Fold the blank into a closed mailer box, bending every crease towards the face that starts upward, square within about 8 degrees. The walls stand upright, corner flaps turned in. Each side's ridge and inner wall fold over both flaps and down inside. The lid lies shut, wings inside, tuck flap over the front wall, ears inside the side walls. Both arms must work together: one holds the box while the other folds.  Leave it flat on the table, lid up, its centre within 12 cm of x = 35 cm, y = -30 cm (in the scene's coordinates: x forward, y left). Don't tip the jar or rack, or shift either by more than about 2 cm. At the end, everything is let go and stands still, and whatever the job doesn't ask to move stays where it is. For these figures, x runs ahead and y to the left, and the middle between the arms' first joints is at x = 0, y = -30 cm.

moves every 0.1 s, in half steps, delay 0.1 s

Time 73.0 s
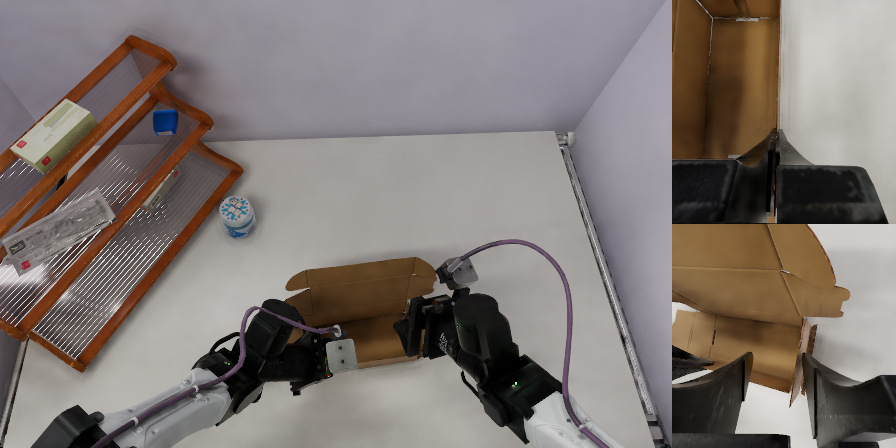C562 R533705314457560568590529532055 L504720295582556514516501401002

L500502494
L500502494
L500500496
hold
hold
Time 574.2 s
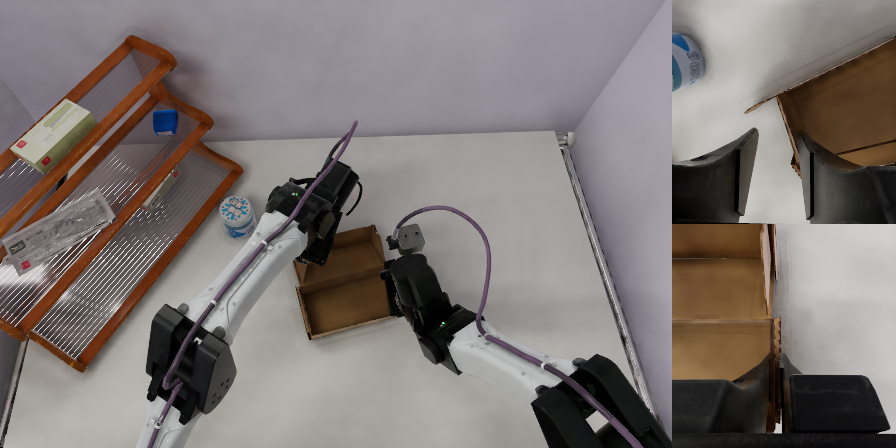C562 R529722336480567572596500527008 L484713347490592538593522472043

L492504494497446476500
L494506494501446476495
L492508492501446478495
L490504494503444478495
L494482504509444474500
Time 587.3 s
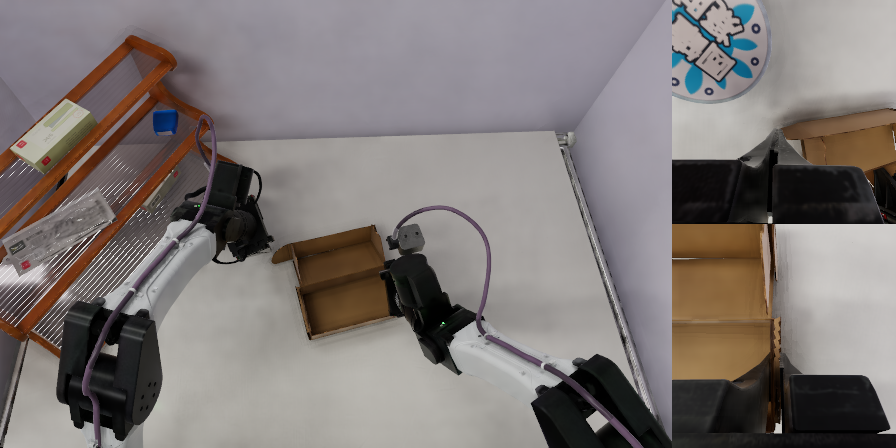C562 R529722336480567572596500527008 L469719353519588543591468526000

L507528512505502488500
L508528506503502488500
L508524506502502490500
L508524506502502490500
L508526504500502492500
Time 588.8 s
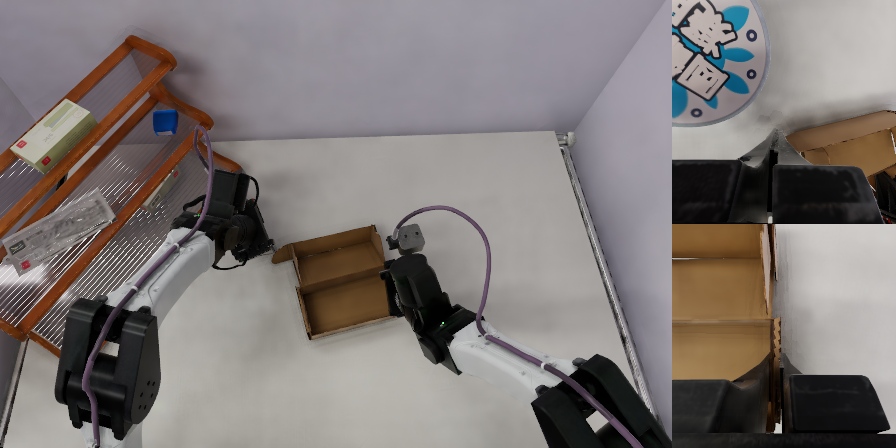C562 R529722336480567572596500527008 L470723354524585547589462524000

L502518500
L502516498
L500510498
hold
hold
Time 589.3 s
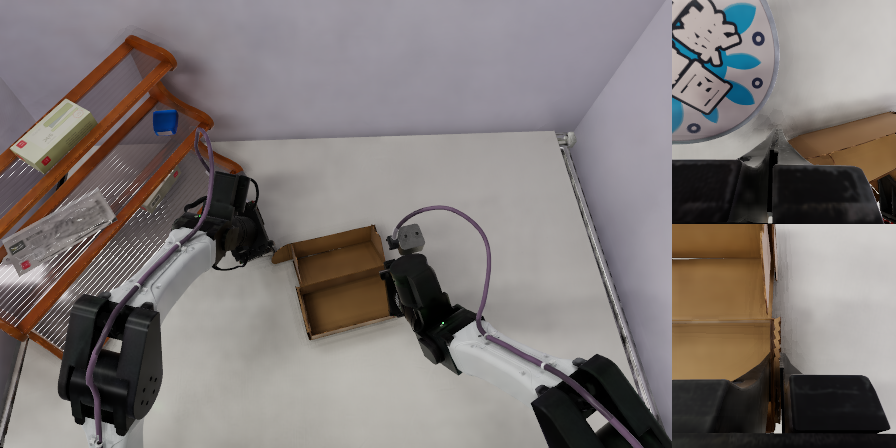C562 R529722336480567572596500527008 L470725354525586545589461524000

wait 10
L500496496
L498494490
L499494486
L499492480
L501490476
L503482476
L505474478
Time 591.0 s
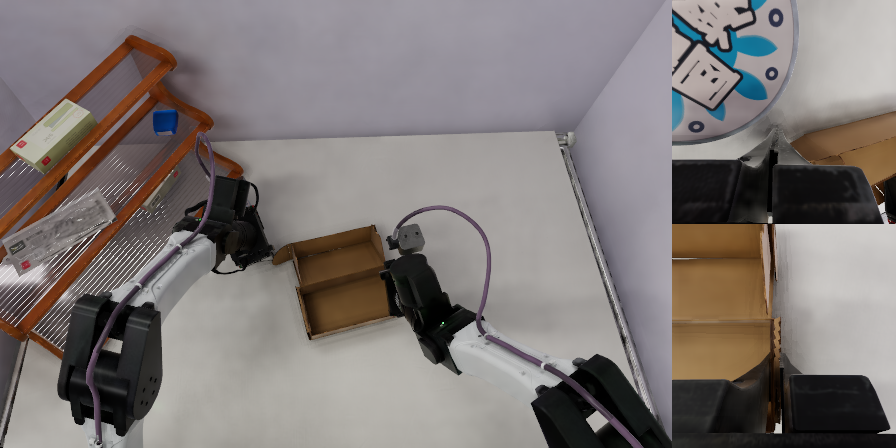C562 R529722336480567572596500527008 L470727351525587544589462525000

L505472480
L507472482506498498500
L513472483506498498500
L515474483
L517474485
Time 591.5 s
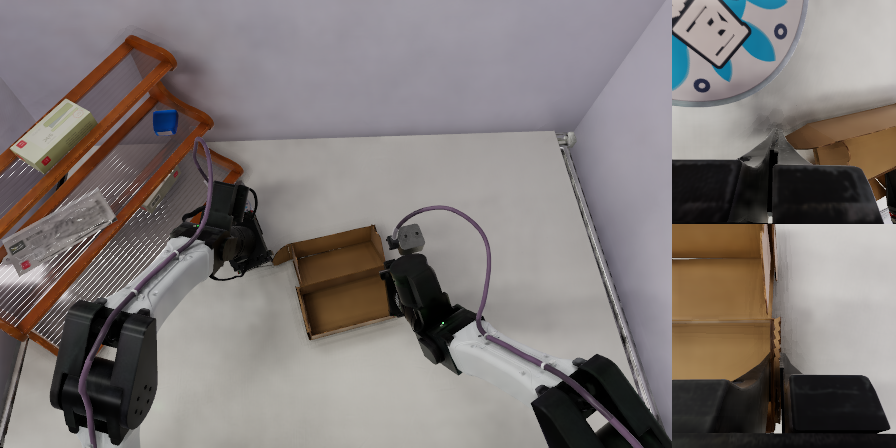C562 R529722336480567572596500527008 L470726348525587543589462525000

L515474487
L515474489506498500500
L517474489506498500500
L517474489506498500500
L514476491506498500500
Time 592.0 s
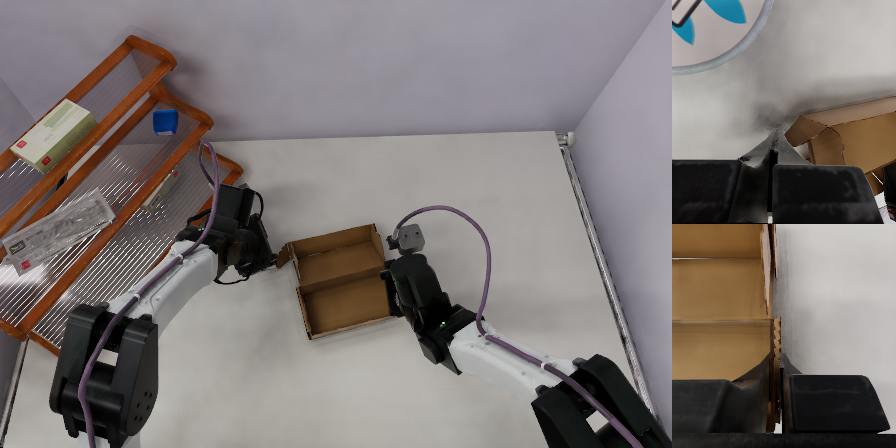C562 R529722336480567572596500527008 L472725347525587543589462525000

L512478493506496500500
L510478492506496500500
L510478492
L510478492
L510478494
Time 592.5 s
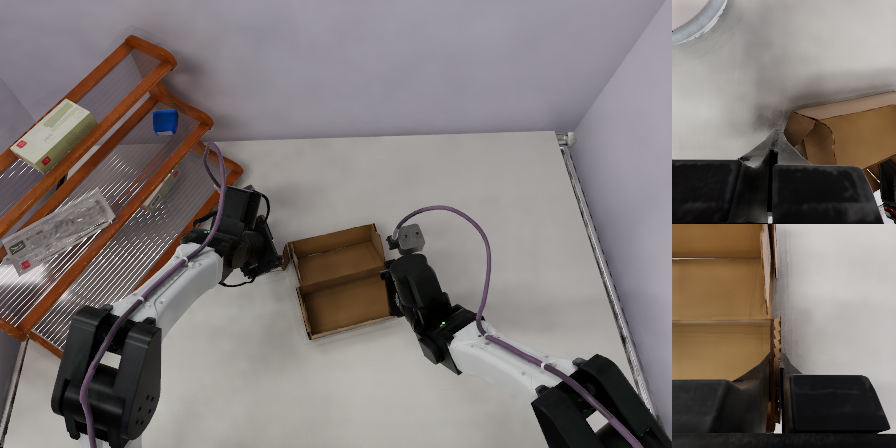C562 R529722336480567572596500527008 L475725346526586544589461524000

L510478494
L510478496
L506478496
L504478498
L502478498
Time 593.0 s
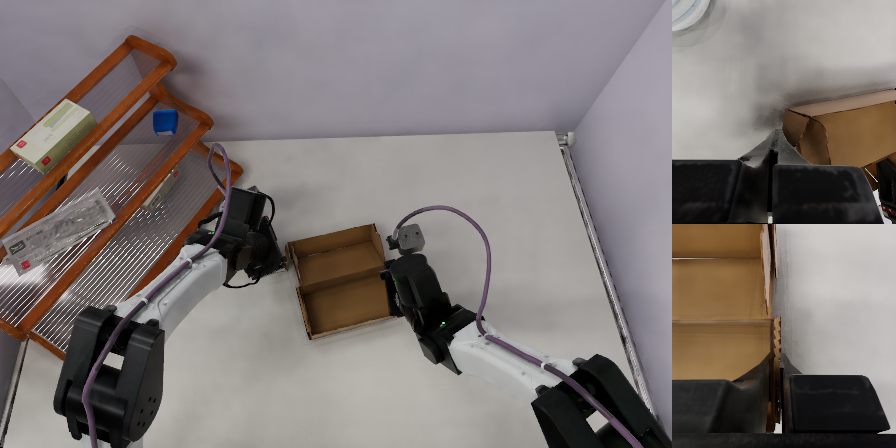C562 R529722336480567572596500527008 L477725345526586544589461524000

L500478498
L500478498
L500480498
L500488498
hold
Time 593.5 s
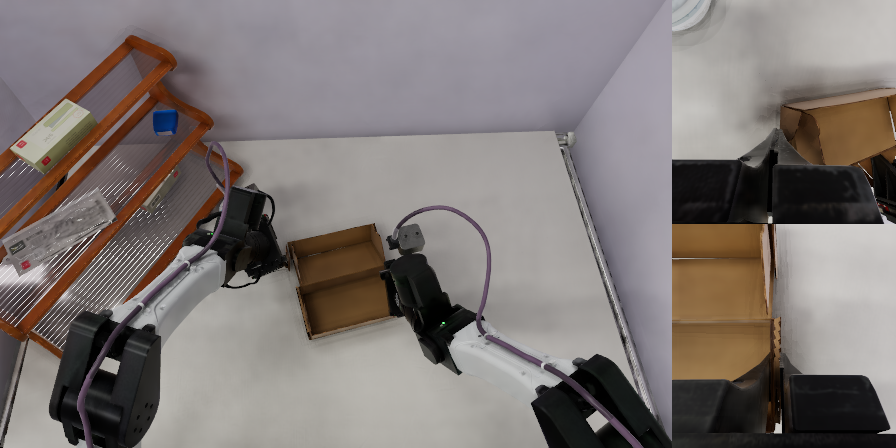C562 R529722336480567572596500527008 L477722345526585546589460524000

L498506496
L498508496
L500506498
hold
hold
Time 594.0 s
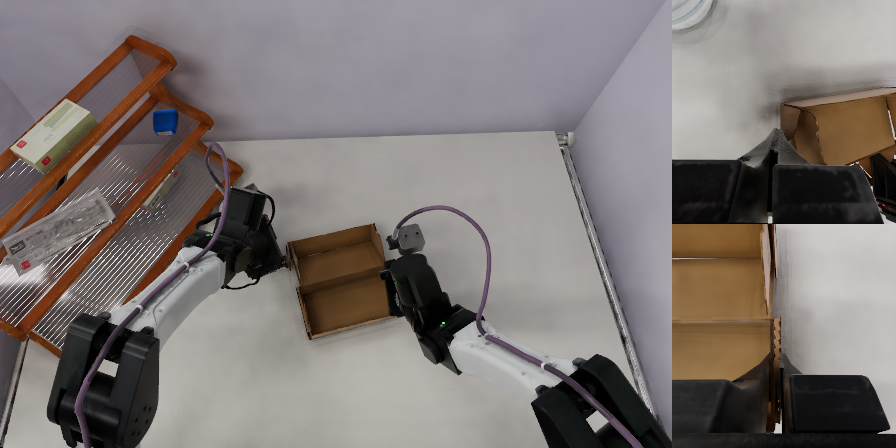C562 R529722336480567572596500527008 L477722345525585546589461525000

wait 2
L502502502
L504500506
L504500508
L506500510
L508498510
L507498512
L509500512
L508502510
L506506508
L504506506
L502506508
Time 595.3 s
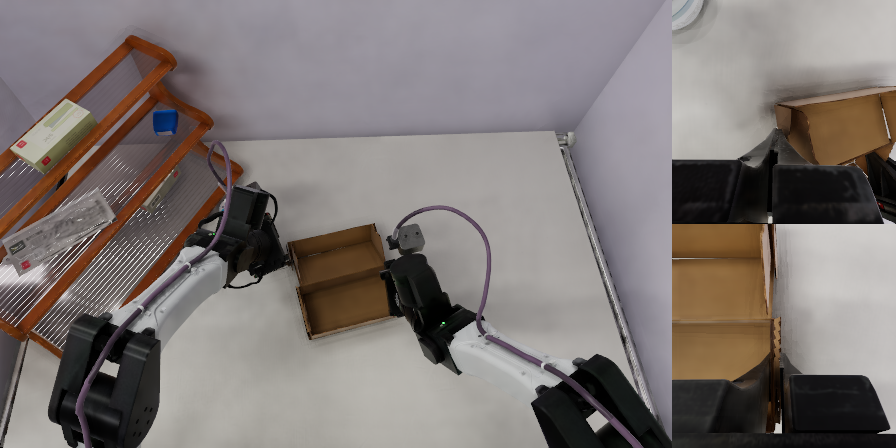C562 R529722336480567572596500527008 L478721346526584547588460524000

L502508506
L500512500
L498512496
L498506496
hold
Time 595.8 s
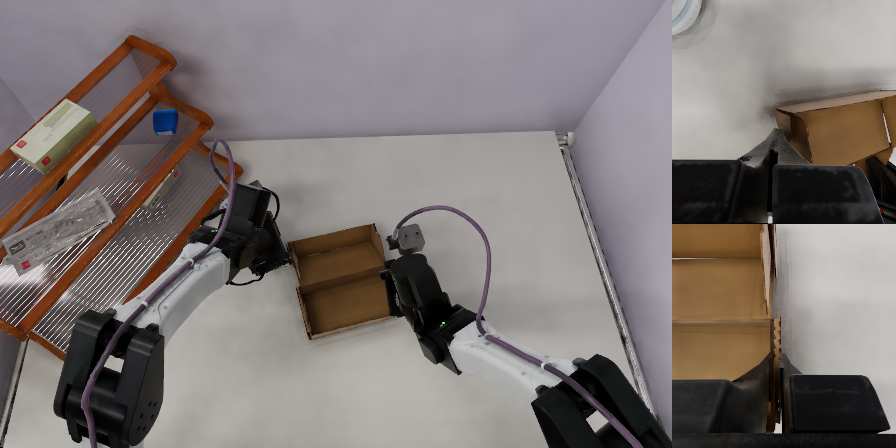C562 R529722336480567572596500527008 L479722347525585546589461525000

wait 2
L496496500
L492496498
L488494495
L484494493
L485486487508512506514
L483478481518524511507
L481472475525534515508
L483456477533540518500
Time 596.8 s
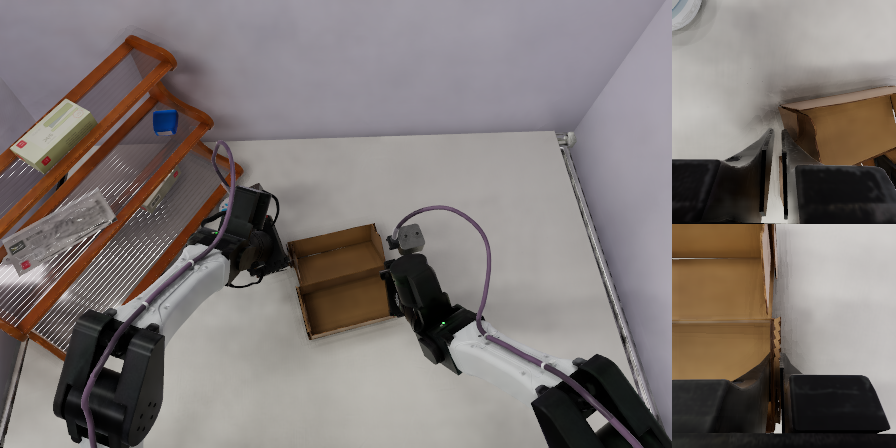C562 R529722336480567572596500527008 L478723345525586545590462522010

L488440489541542516506
L490438496545544516505
L488444493543546516508
L490450490543546518505
L493452488541548518507
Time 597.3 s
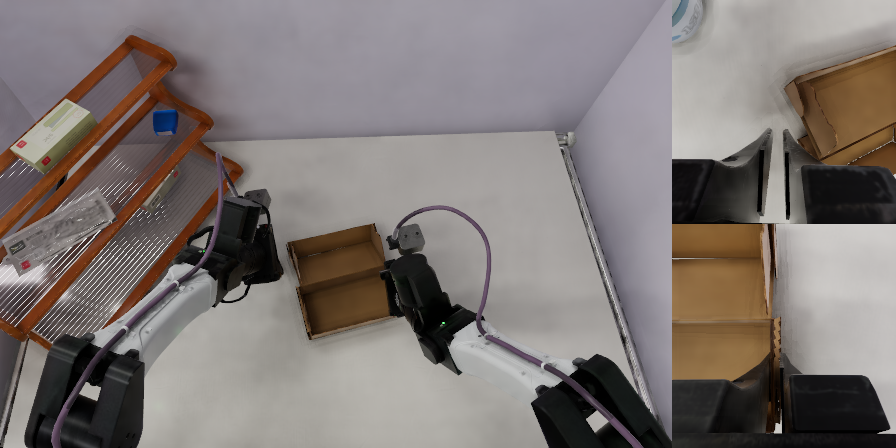C562 R529722336480567572596500527008 L474718341527580553596471495014

L495450488543548518500
L505452486542550508506
L515458485542552500500
L523466483538554492506
L525468483539556488500
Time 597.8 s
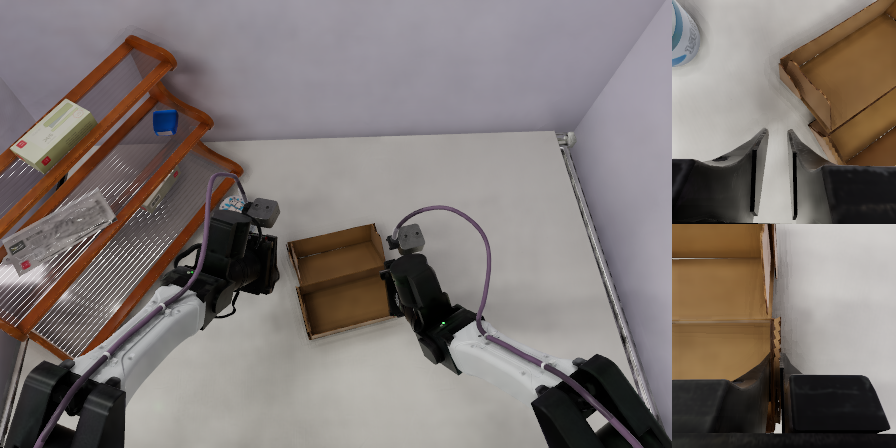C562 R529722336480567572596500527008 L473715337535573558593482467023

L527464485541556486506
L523460485541554484500
L525456485543556482506
L527454483543556482500
L525456479543556482506
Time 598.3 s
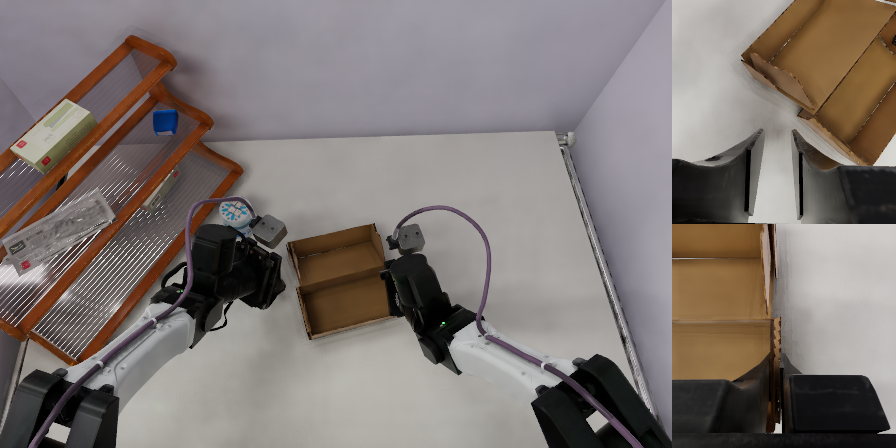C562 R529722336480567572596500527008 L476715334555563555579483441030

L525458475543556482500
L525458473543558482506
L525458473543558482500
L525460471543558482506
L526466465541558482500
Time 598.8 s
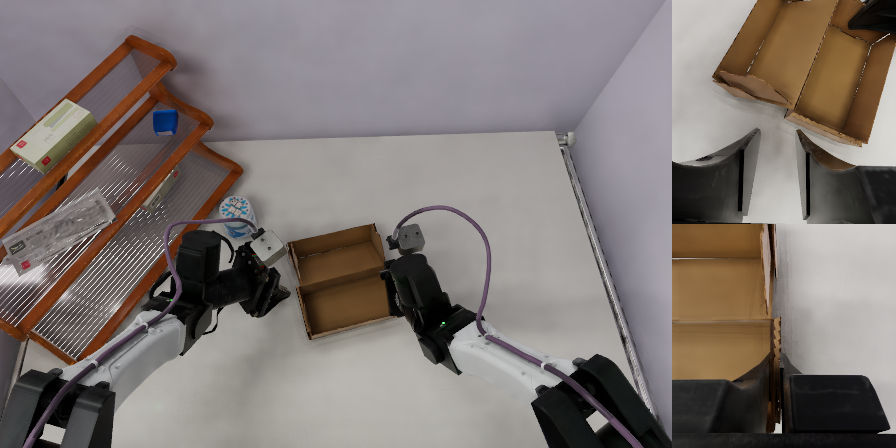C562 R529722336480567572596500527008 L479713331574549547558489420038

L524474461539558482505
L522480459537558484500
L522492463527546483500
L524504467519532485500
L523508471513522485500
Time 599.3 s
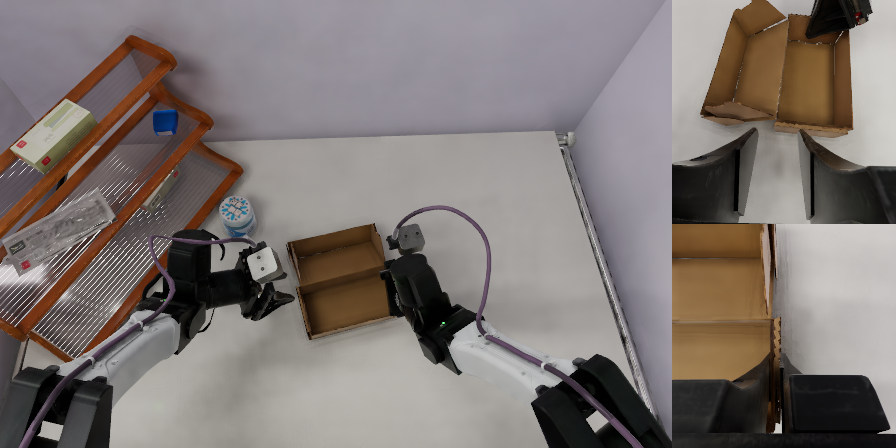C562 R529722336480567572596500527008 L482709329587535533535501406043

L521510473511516484500
L521508477509512486500
L523508477507510486500
L523504475503510486500
L517502477503510488500
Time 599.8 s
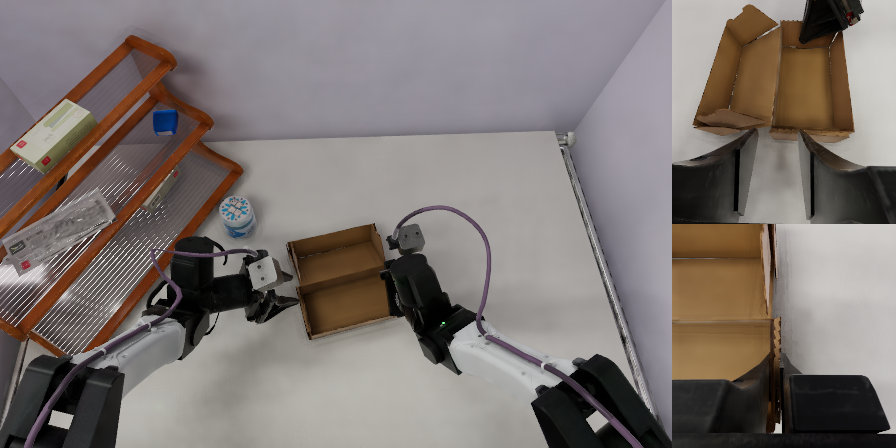C562 R529722336480567572596500527008 L485711328590529532532505405043

L511502478500510490500
L507502476500510492500
L507504474498510494500
L505506474496510494500
L505506476496508496500
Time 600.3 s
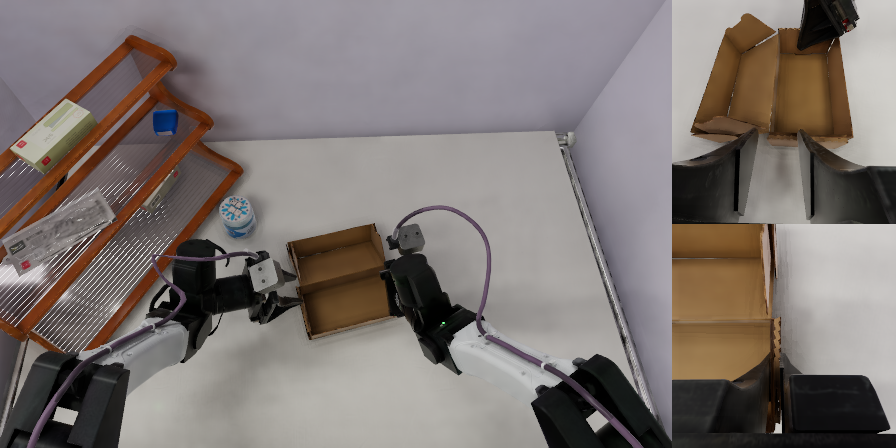C562 R529722336480567572596500527008 L486711328591526531531506405043

L503502484498506496500
L502500492
L500500498
hold
hold
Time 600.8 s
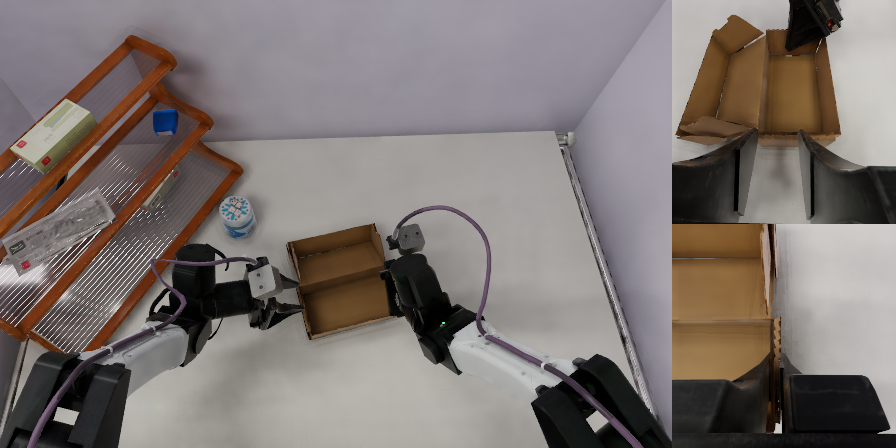C562 R529722336480567572596500527008 L487711325593524528528504404043

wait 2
L502502496500498498500
L505504488502498496500
L507504484502498494500
L511500484504498492500
L510494492504498494500
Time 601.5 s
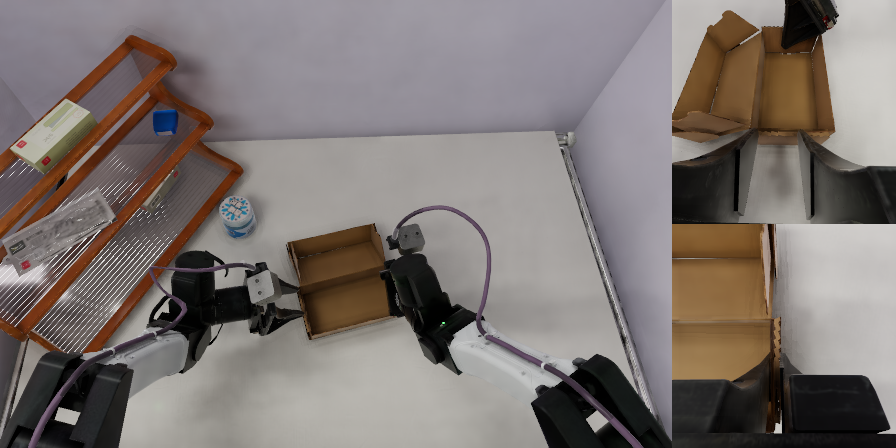C562 R529722336480567572596500527008 L487712323593523528528503404043

L508494498506498496500
L506496502
L504500502
L502504502
L502508502
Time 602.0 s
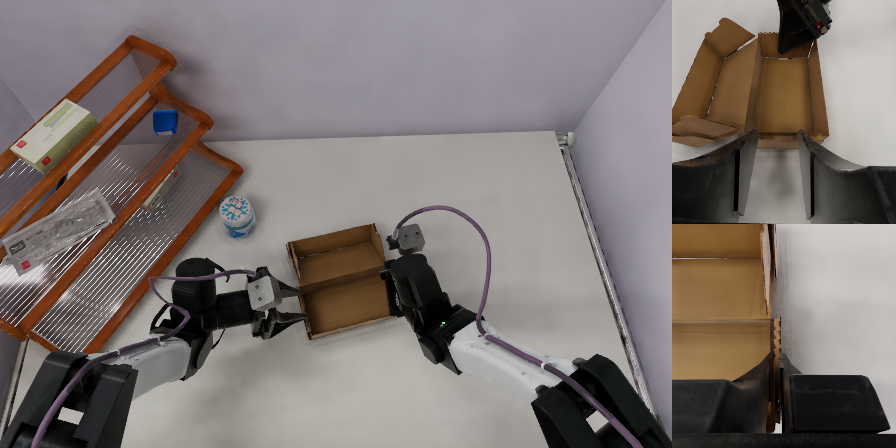C562 R529722336480567572596500527008 L488712322594520528528504404043

L502508502
L500508502
L500510502
L500510502
L500510502
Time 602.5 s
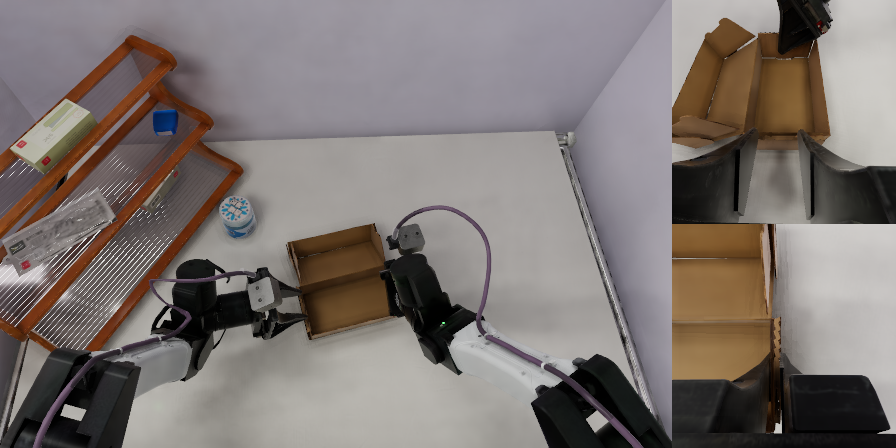C562 R529722336480567572596500527008 L488712322594519529528505404043

L500510500
L498510500
L498510500
L498510500
L498510500
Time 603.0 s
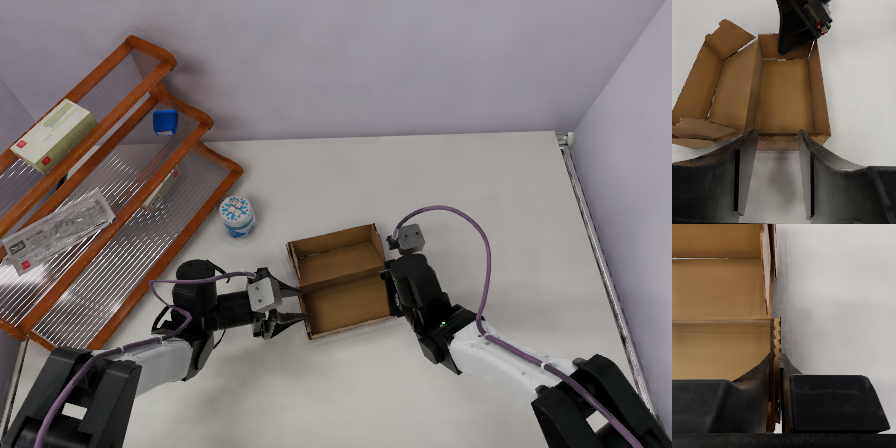C562 R529722336480567572596500527008 L488712322594519528528505404043

L498510500
L498510500
L498510500
L496510500
L496510500
L498508498
L498508498
L498508498
L498508498
L498508498
R500500500500500500518 L496510498490500500500
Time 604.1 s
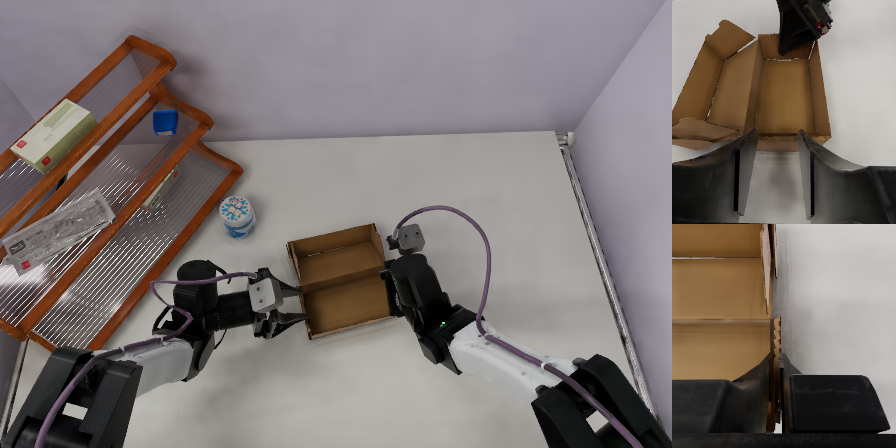C562 R529722336480567572596500527008 L489712322594519529528506404043

R500500500500500500518 L496512498484500497500
R500500500500500500514 L496512498484500497500
L498510498486500497500
R500478498 L498510498488500499500
R502456496 L498510498490502500500
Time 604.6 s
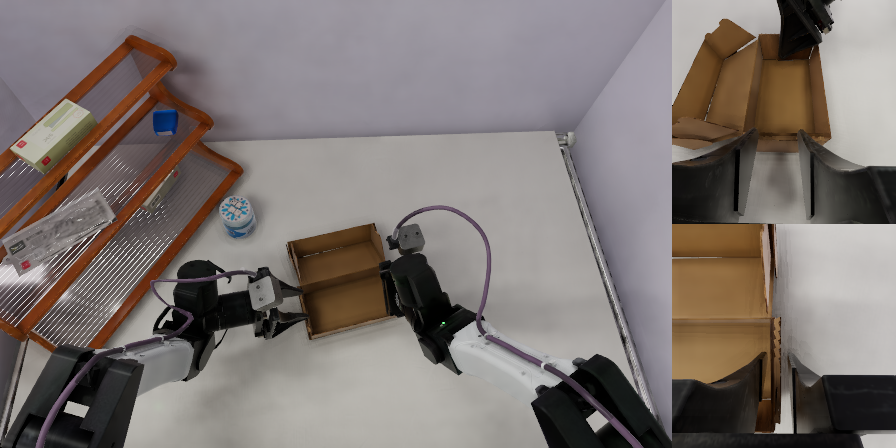C562 R529722336480567572596500527025 L489713322594519529529504404043

R502434494 L498508498490502500500
R498408500 L498508498490502500500
R494390506508500504500 L498508498490502500500
R494392506506500504500 L498508498492502500500
R483424477508488504493 L498508498492502500500
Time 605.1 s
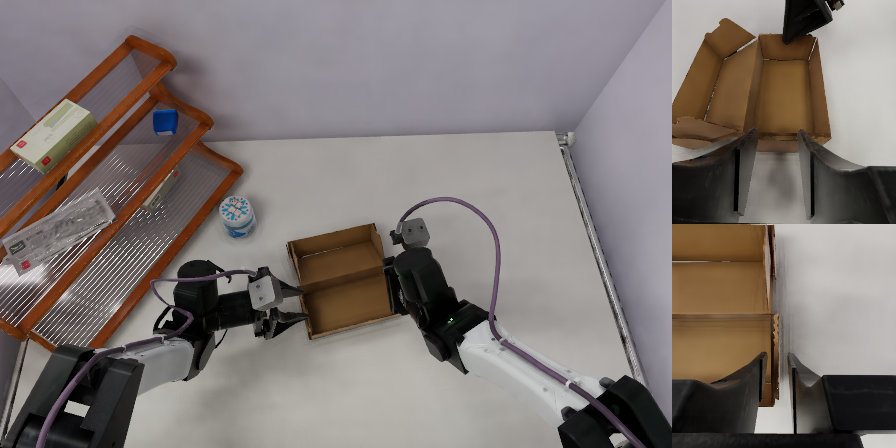C562 R530713335480568571596499527025 L489713322594519529529503404043

R472452451512476505493 L498508498492502500500
R459472426516466507486 L498508498492502500500
R450484414520458507491 L498508498492502500500
R441490425522456509492 L498508498492502500500
R435490443524458511500 L498508498492502500500
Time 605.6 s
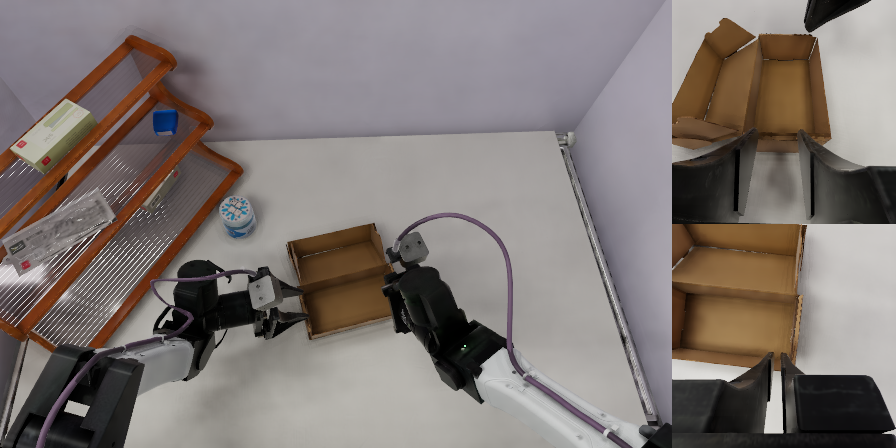C562 R526707324469564570592500540010 L489713322594518529529503404043

R430494451523458513500 L498508498492502500500
R428496451521458513500 L498508498492502500500
R430494449521460515493 L498508498492502500500
R432488455521462515493 L498508498492502500500
R444482465521470515500 L498508498492502500500
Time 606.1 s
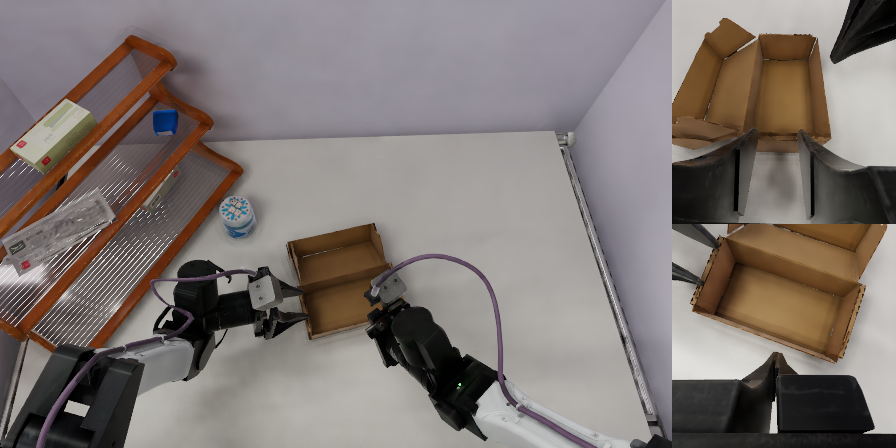C562 R517712312452559565580499560001 L489713322594518529529503404043

R453486484517480513500 L498508498492502500500
R462494496514488511500 L498508498492502500500
R466504502512492509500 L498508498492502500500
R472516501508494504500 L498508498492502500500
R476516499506494504500 L498508498492502500500
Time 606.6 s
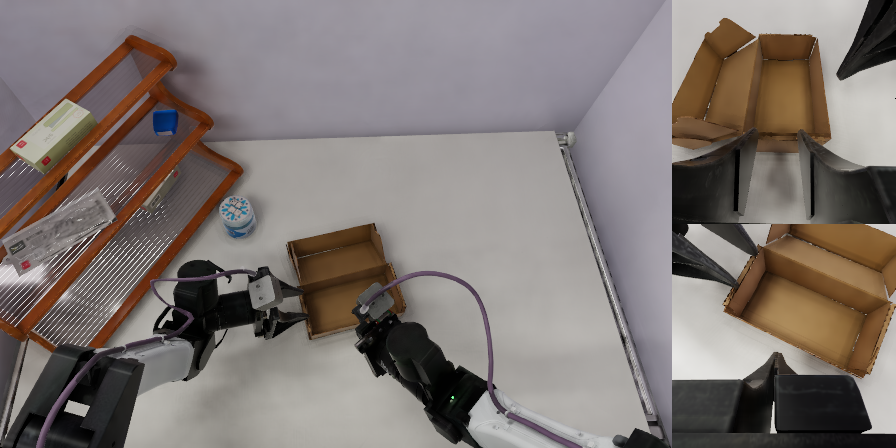C562 R511713310443552564574499567000 L489713322594518529529503404043

R480506497506494504500 L498508498492502500500
R482504497506494504500 L498508498492502500500
R480506497506496504500 L498508498492502500500
R480514497504496502500 L498508498492502500500
R482516495504496502500 L498508498492502500500
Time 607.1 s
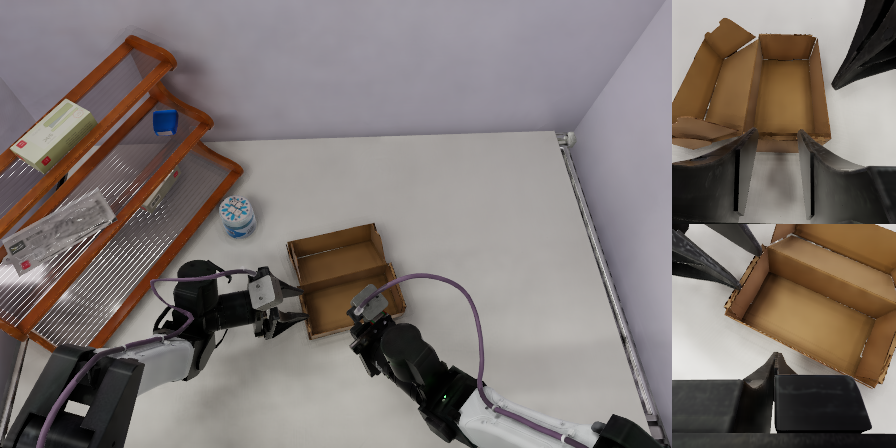C562 R508715310442551563574499568000 L489713322594518529529503404043

R486508497 L498508498492502500500
R488498497506498504500 L498508498492502500500
R490496496506498504500 L498508498492502502500
R490498496 L498508498492502502500
R492500496 L498508498492502500500
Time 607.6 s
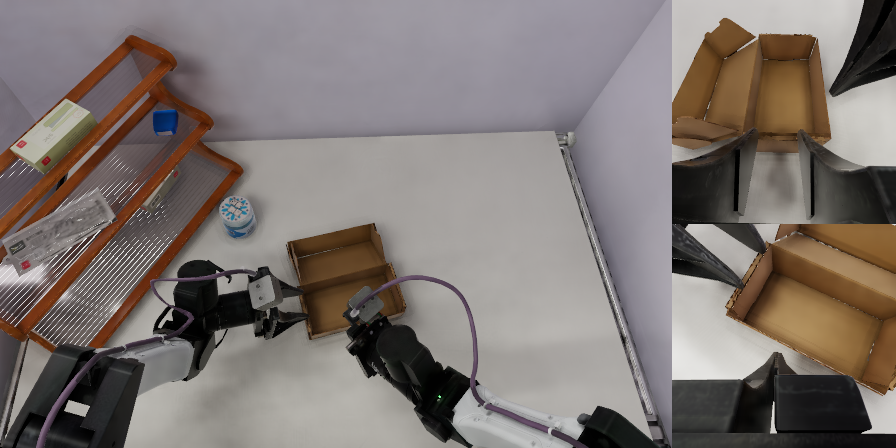C562 R507716310441551563573500568000 L489713322594518529529503404043

R494500498 L498508498492502500500
L498508498492502500500
L498508498492502500500
L498508498492502500500
L498508498492502500500
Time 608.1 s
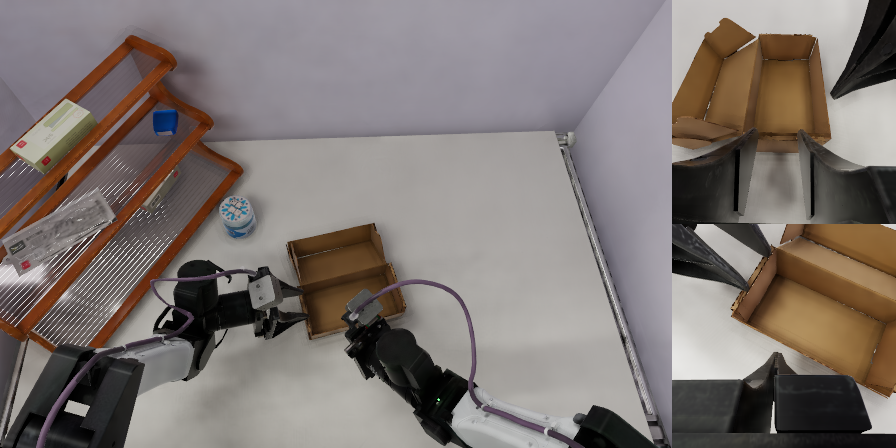C562 R506716310440549564573499569000 L489713322594518529529503404043

L498508498492502502500
L498508498492502500500
R498504502 L496508498492502500500
R496504504 L494508498492502500500
R494504508 L492508496492502500500
R491500512500498502500 L492508496492502500500
R489492514 L492508496492502500500
